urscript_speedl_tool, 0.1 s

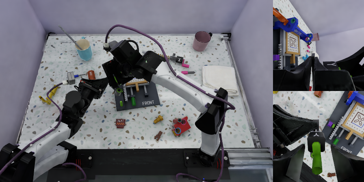R -83 710 443, -52 75 42, 76 17 63, 61. L -131 751 468, 36 5 93, 28 -96 -5, 7. Camera 949, 0 88 48, 100 0 0

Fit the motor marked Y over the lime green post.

speedl(in_tool([-0.021, 0.005, 0.027, -0.01, -0.05, -0.01]), a=5) # right
rq_move(72) # right
speedl(in_tool([0.000, 0.000, 0.000, 0.00, 0.00, 0.00]), a=5) # left
rq_move(255) # left
